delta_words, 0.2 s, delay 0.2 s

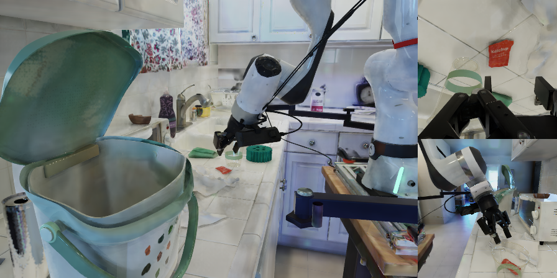R 61 289 967, -25 81 54, -90 1 -44, 56. Camera 374, 0 25 97, 100 0 0

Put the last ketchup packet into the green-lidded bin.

R right 3 down 10 away 14 tipaway 1 tipleft 1 open 1
